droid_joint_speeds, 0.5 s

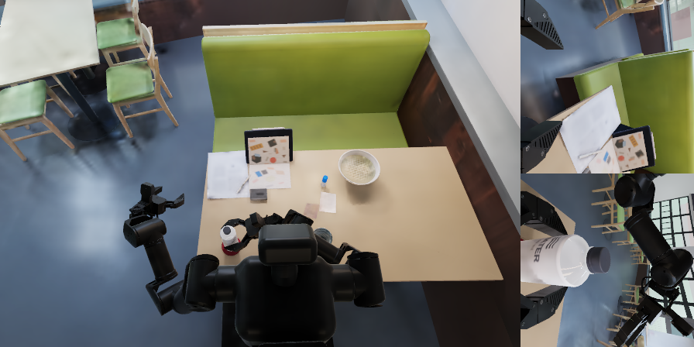R joints -17 -17 52 -108 -8 25 50, 258 229 102, -19 92 -35, 98 20 0, 81. L joints -1 26 35 -112 -11 52 -69, 481 464 139, 76 -29 -59, -36 -93 0, 108. Camera -171 49 1343, 52 1 -85, -2 -100 -2

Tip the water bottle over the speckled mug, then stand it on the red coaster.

[0.01, -0.11, -0.08, -0.12, -0.06, 0.03, 0.05, 0.00, 0.00, 0.00, 0.00, 0.00, 0.00, 0.00, 0.00, 0.00]
